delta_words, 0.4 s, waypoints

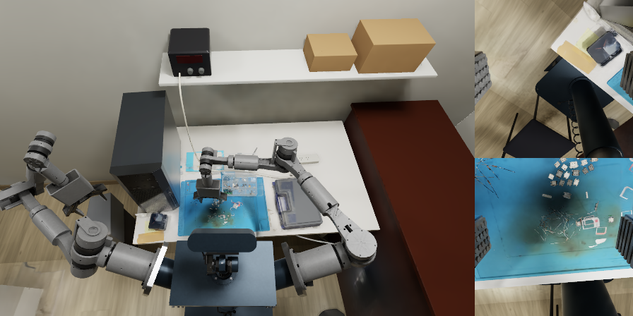R -106 1136 440, -1 100 0, 100 1 -4, 81. L -525 918 335, 3 100 -4, 73 0 68, 81. Camera 1243, 1 86 51, 100 -2 0

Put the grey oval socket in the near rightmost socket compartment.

R right 18 down 74 cw 7 tipright 1 L right 0 tipaway 0
